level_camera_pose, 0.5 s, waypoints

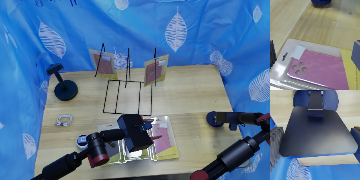R 412 866 374, 1 91 42, -100 0 3, 57. L 86 844 309, 78 55 32, 38 0 -93, 70. Camera 1005, 0 86 51, 100 0 0
R603716343501591542400500503057 L521711327578555532538500407070

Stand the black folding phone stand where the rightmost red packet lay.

R603721343501591542400500503070 L522710328577555531538500407070
